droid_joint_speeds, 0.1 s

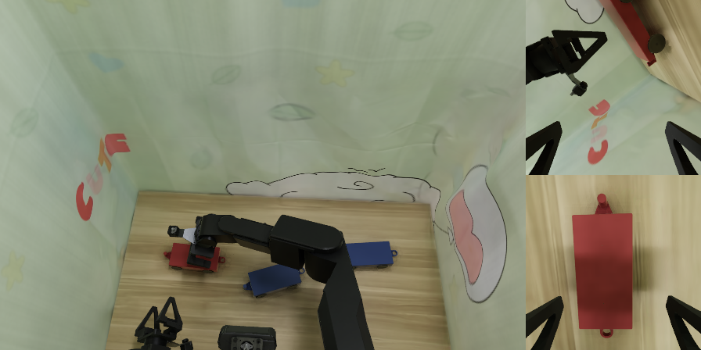R joints -64 -6 96 -62 -66 14 57, 407 184 92, 0 32 -95, 100 -7 -3, 99. L joints -46 -23 -5 122 -111 -4 -18, 222 257 140, 99 1 -15, -12 62 -78, 99. Camera 10 -37 1319, 47 3 -88, 5 -100 -1

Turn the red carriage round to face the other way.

[0.03, -0.03, 0.02, -0.03, 0.14, -0.06, -0.08, 0.01, 0.00, 0.00, 0.00, 0.00, 0.00, 0.00, 0.00, 0.01]
